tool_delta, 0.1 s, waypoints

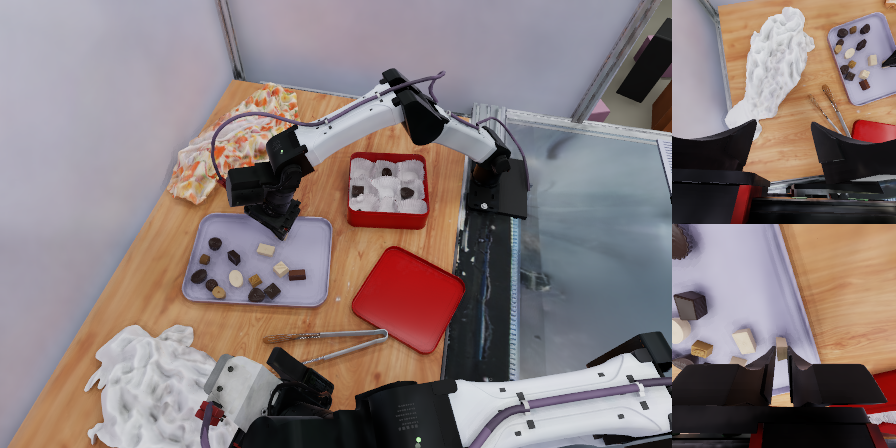R -130 794 511, -30 94 14, 43 1 90, 17. L -92 585 85, -70 64 30, 39 0 92, 86. Camera 817, -1 83 55, 100 1 0

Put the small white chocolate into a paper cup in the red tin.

R502500496500500501491 L500500500500500500500
